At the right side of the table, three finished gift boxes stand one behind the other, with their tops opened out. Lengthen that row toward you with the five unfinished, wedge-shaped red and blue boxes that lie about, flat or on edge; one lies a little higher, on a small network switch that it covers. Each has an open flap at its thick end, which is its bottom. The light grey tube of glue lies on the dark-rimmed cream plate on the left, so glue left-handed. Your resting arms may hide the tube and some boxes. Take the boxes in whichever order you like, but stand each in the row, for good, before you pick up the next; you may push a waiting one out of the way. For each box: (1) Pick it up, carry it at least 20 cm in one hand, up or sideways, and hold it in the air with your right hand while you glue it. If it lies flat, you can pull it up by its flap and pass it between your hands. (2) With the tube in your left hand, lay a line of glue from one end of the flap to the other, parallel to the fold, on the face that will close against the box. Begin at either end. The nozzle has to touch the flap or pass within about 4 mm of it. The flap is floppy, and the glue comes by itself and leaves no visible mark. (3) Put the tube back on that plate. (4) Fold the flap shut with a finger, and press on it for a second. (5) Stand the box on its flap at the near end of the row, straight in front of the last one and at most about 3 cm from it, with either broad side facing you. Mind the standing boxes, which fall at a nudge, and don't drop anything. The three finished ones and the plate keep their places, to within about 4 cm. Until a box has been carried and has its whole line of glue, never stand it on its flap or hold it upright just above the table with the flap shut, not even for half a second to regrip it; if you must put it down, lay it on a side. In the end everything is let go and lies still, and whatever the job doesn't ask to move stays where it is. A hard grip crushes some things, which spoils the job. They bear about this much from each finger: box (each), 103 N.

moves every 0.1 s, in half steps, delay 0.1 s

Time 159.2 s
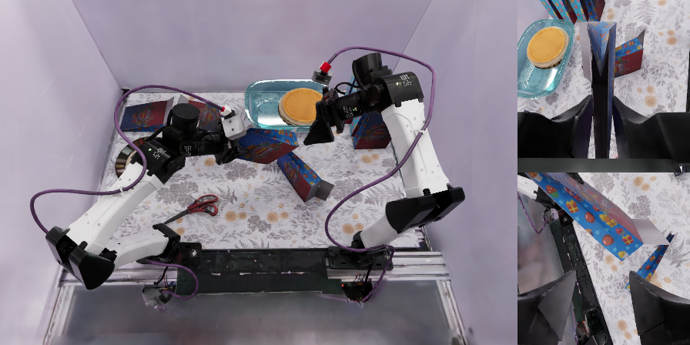C561 R532651364417555508536542583064 L495661361587534536530520407025

R490504537458544497500 L469540580525440510490
R486508539459546495500 L470538582527438509490
R480510540461546494505 L470540582529438508490
R476514541461548491505 L472538581531438509490
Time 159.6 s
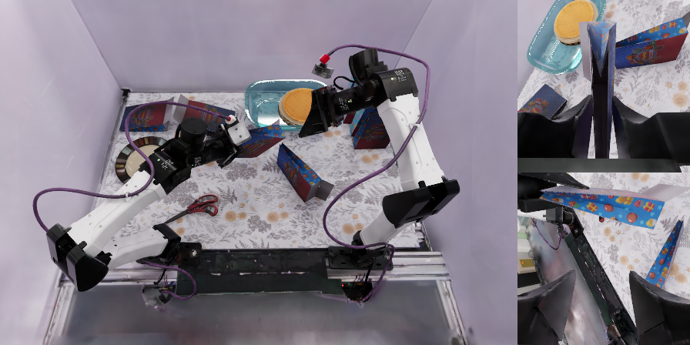C561 R530652368419558512552560561066 L491672369571538560550533420025

R465516543461548491500 L473536578531438509490
R460520546464548492500 L473538575531438509490
R453524550466550490500 L473538571531438509490
R449528555468552489500 L470536566533440508490
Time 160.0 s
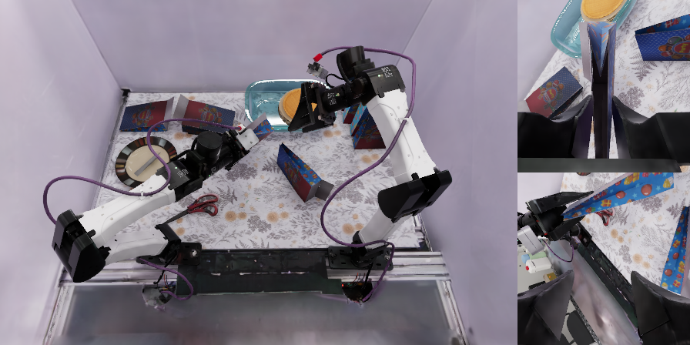C561 R525654371424563514563567540069 L490680376554536576562544435025

R438530559469554488500 L466530563535440507490
R431534564472554489500 L462526561536442508490
R451524554481544493500 L468506548530454503490
R450526552486542492500 L465502543525460503490
